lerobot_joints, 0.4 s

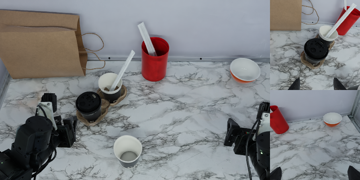R joints 32 64 41 -6 30 22, 336 -287 215, 91 -1 -41, -7 -99 -12, 94. L joints -33 74 49 -8 -17 -25, 350 223 200, 84 -19 -51, -10 -97 20, 50. Camera 2 0 864, 57 3 -82, 3 -100 -2
{"right_j1.pos": 32.3, "right_j2.pos": 63.6, "right_j3.pos": 41.2, "right_j4.pos": -6.2, "right_j5.pos": 29.5, "right_j6.pos": 22.4, "right_grip.pos": 100, "left_j1.pos": -33.3, "left_j2.pos": 73.5, "left_j3.pos": 48.6, "left_j4.pos": -8.2, "left_j5.pos": -17.3, "left_j6.pos": -25.3, "left_grip.pos": 53}

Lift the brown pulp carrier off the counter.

{"right_j1.pos": 32.3, "right_j2.pos": 63.6, "right_j3.pos": 41.2, "right_j4.pos": -6.2, "right_j5.pos": 29.5, "right_j6.pos": 22.4, "right_grip.pos": 100, "left_j1.pos": -26.1, "left_j2.pos": 76.6, "left_j3.pos": 36.0, "left_j4.pos": 15.0, "left_j5.pos": -5.1, "left_j6.pos": -38.7, "left_grip.pos": 43}
